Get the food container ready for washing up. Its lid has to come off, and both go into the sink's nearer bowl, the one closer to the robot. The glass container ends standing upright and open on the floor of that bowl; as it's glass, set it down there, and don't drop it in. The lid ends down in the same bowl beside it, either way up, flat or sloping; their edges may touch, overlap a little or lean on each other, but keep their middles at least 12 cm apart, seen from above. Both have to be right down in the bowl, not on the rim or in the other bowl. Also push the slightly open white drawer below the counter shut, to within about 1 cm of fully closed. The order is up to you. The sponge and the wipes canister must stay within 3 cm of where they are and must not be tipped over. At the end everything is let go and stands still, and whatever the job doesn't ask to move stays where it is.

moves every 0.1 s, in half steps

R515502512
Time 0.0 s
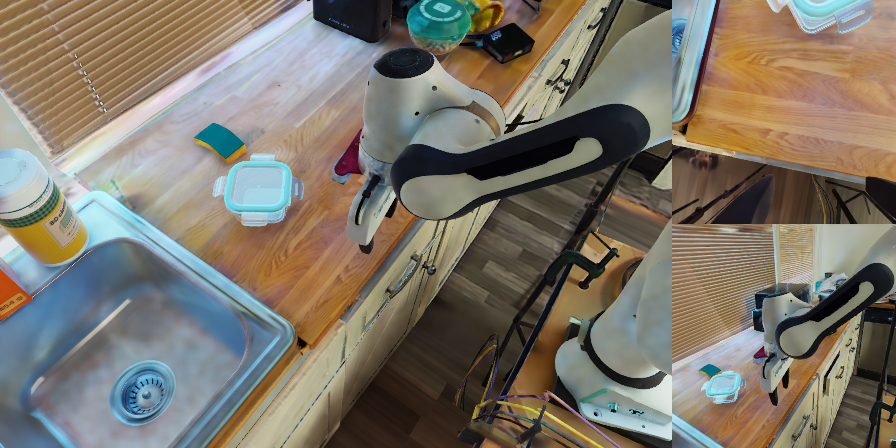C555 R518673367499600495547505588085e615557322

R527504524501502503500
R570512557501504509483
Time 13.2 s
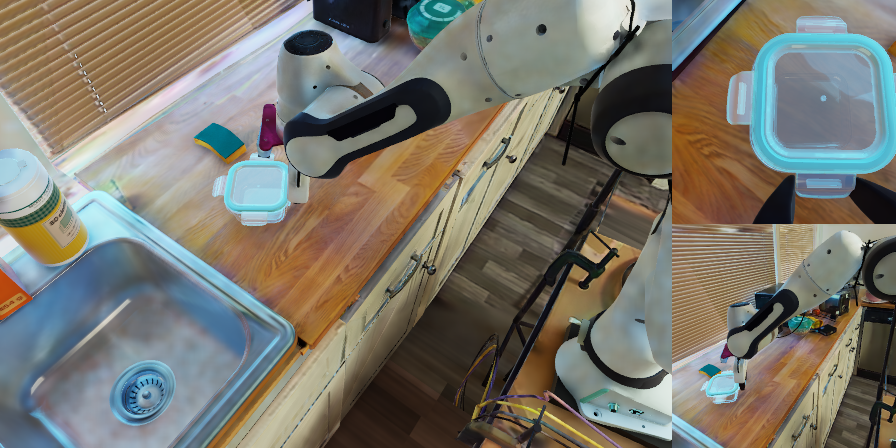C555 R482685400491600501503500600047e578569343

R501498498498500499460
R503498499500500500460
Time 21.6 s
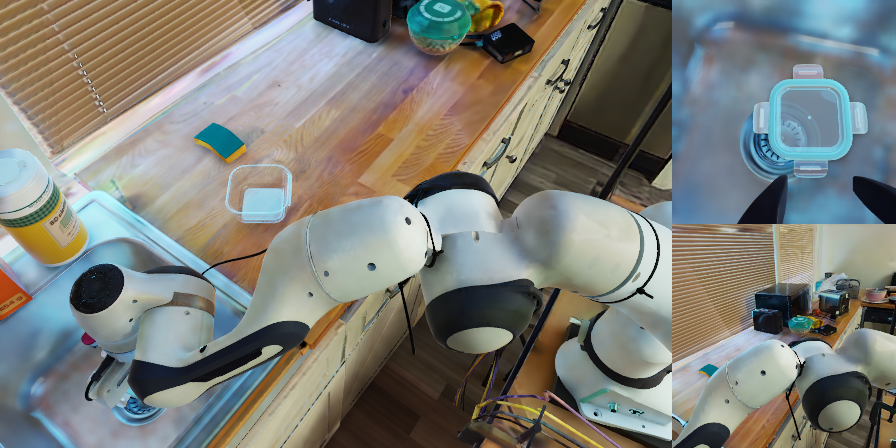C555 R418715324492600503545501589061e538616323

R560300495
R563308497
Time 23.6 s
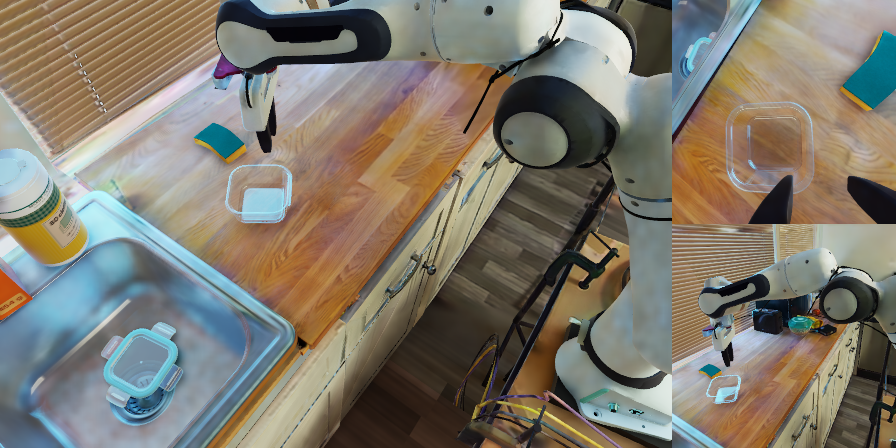C555 R468670417504598483505517598051e564588360

R462562494489490511500
R460528487491492512500
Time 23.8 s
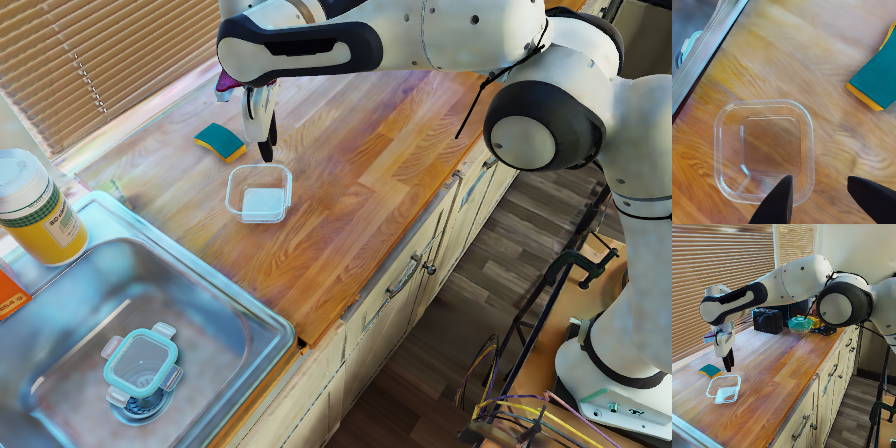C555 R468676416505598481504518598051e563590361

R465504491493494512500
R469494497493494512500
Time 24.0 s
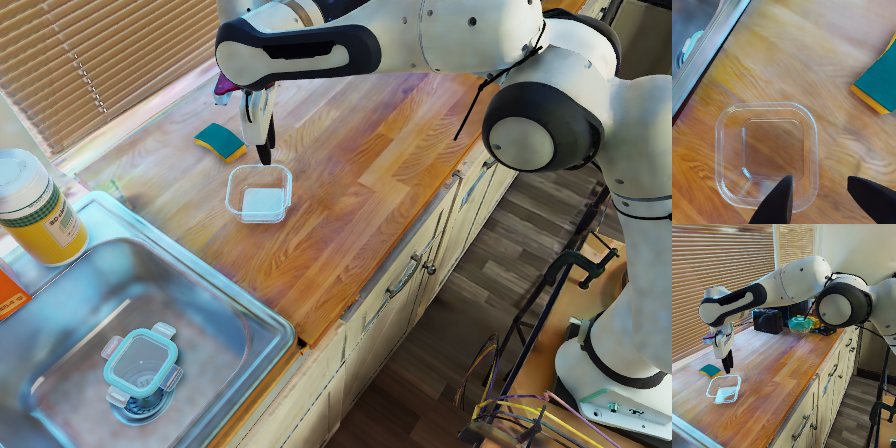C555 R467676416505598481504519598051e562590361

R473496498493496512500
R473498498493496512500
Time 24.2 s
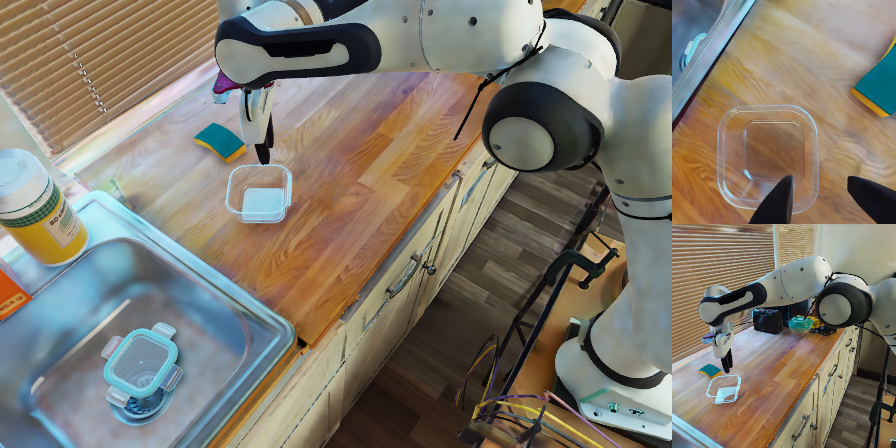C555 R466675415503598481503519598051e562590361

R477500499494496510500
R484504502495496507500
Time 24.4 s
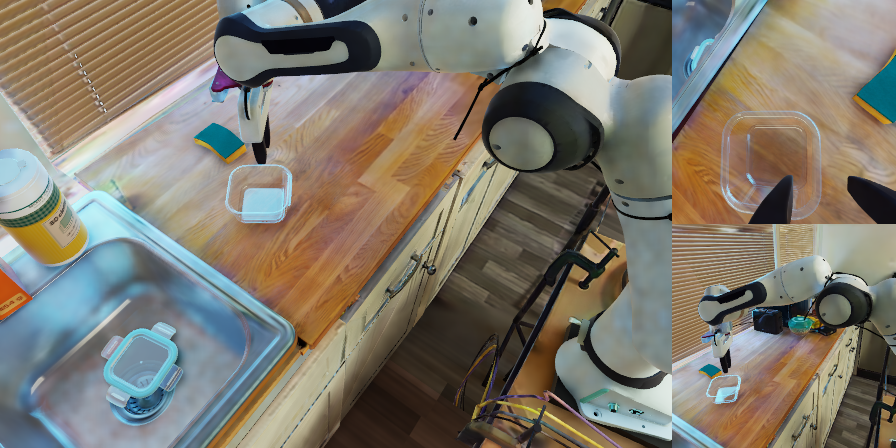C555 R464675415501598479501521598051e562590361

R490506505
R494508504
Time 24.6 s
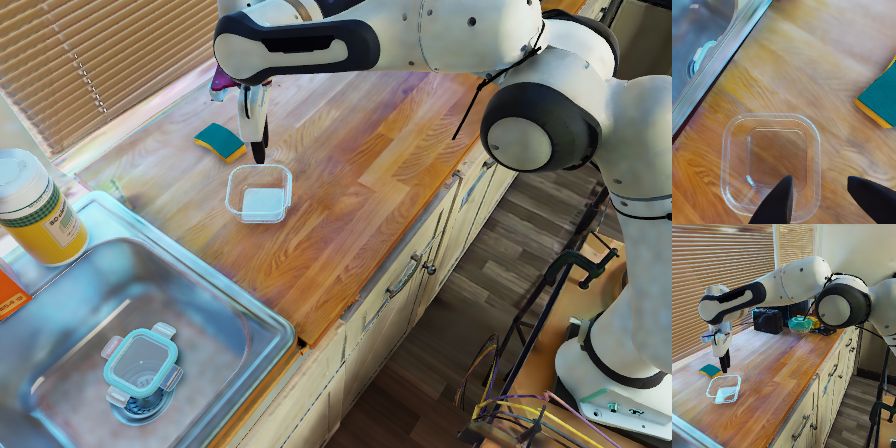C555 R464675415500598479500521598051e562591362

R497506503
hold
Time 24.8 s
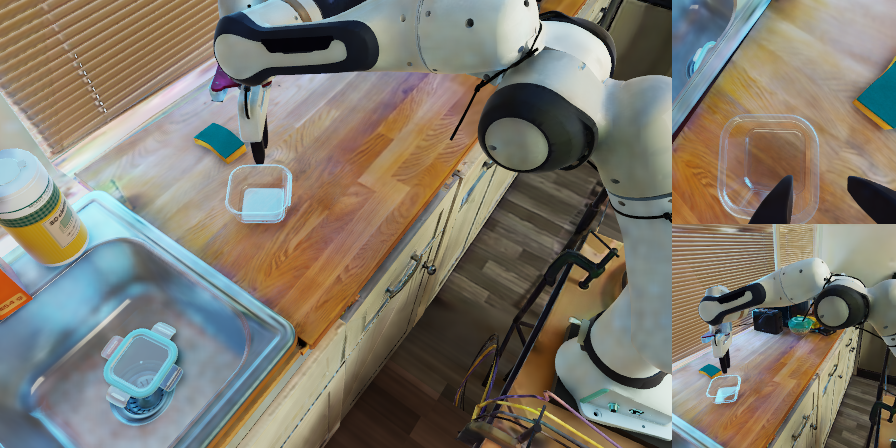C555 R463676416500598478500522598051e562592362

hold
R501496498
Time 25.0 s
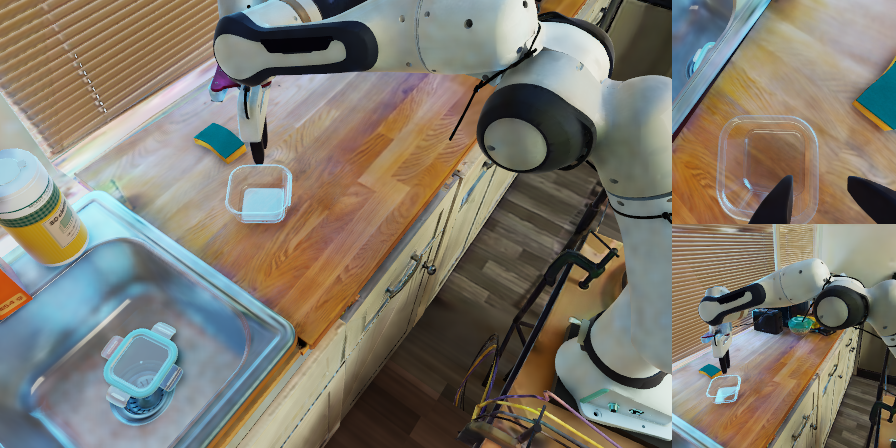C555 R463676416499598478500522598051e562592363

R503496497
R503498497
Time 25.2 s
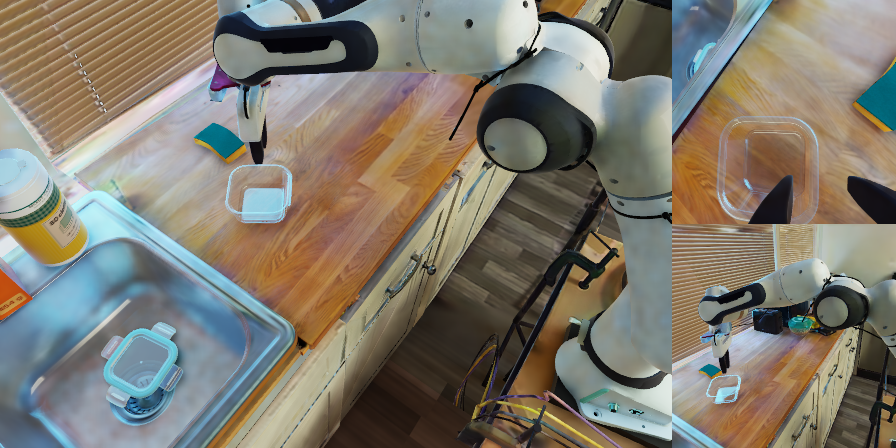C555 R463676416499598478500522598051e562592363

R505498498
R505498498
R505498498
R505498498
R505518493
R505536487
R505554483
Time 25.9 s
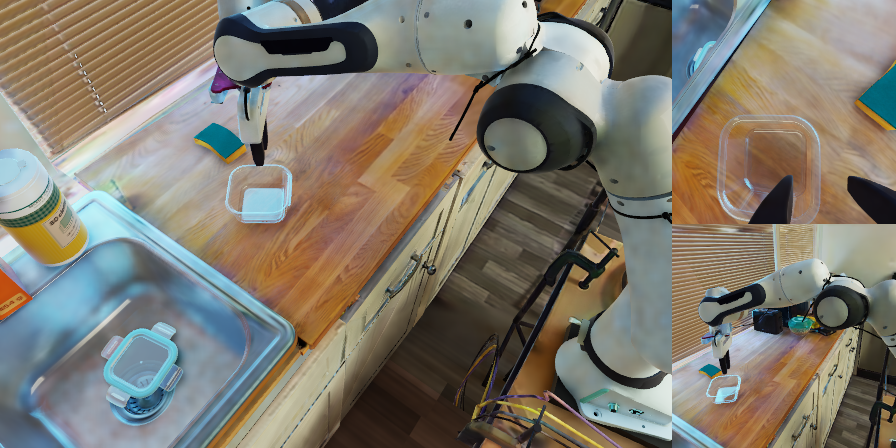C555 R463678415500597478500522597051e562592362

R502566484
R500566485
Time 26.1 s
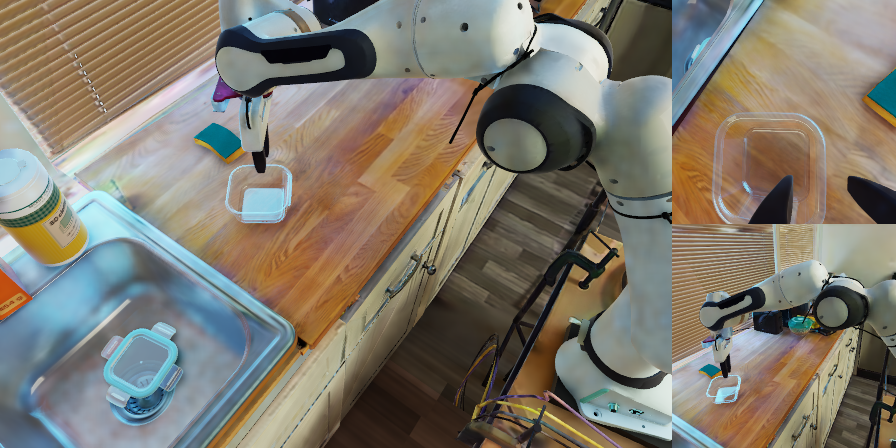C555 R464682414500597477500523597051e561593363

R499564487
R497544490
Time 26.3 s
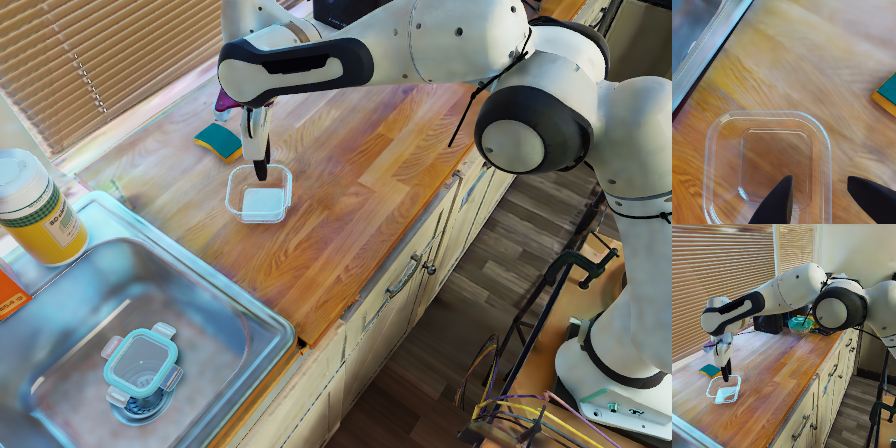C555 R464686413500597477501523597051e561593363

R498526493
R497512497504500501475
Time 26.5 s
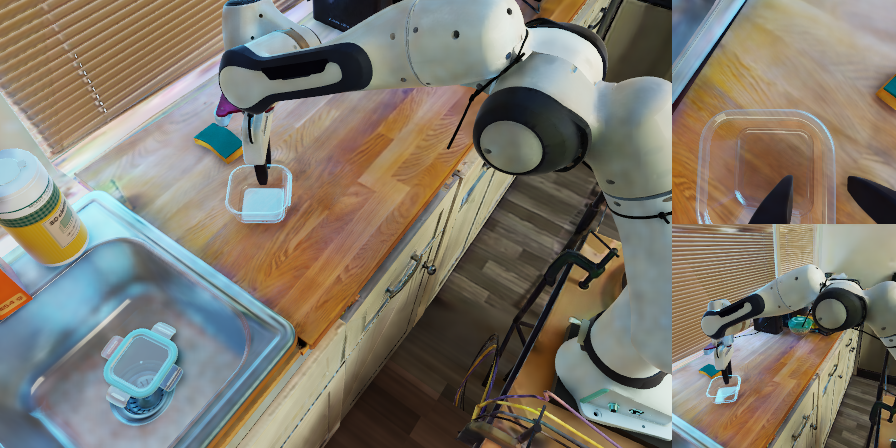C555 R464688413501597477501523597045e561594363

R497504497504500501475
R497504497504500501487
